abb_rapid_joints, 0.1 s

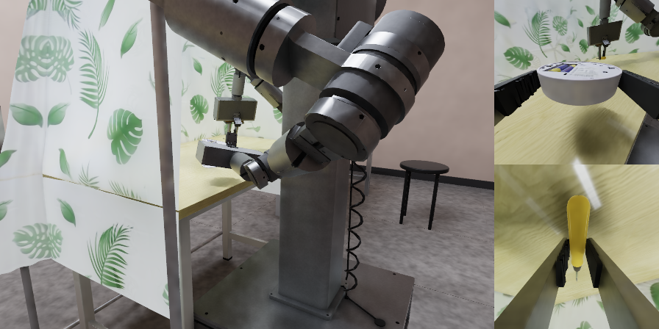R joints 127 -78 -113 -99 5 126 -113, 403 -259 63, 23 -10 -97, 54 84 4, 19. L joints -27 -104 127 -112 21 -22 40, 179 112 104, 78 -63 0, -62 -76 -22, 93. Camera -369 835 278, 52 -82 -24, -84 -54 0
T_ROB_R: MoveAbsJ [127.0,-78.4,-112.6,-99.4,5.4,126.4,-113.5], vmax, fine, tool0;
T_ROB_R: g_MoveTo 19.0;
T_ROB_L: MoveAbsJ [-27.4,-103.9,127.3,-111.9,20.7,-22.1,39.5], vmax, fine, tool0;
T_ROB_L: g_MoveTo 93.2;

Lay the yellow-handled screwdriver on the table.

T_ROB_R: MoveAbsJ [127.5,-80.5,-106.6,-100.6,7.8,128.9,-110.8], vmax, fine, tool0;
T_ROB_R: g_MoveTo 4.8;
T_ROB_L: g_MoveTo 79.3;
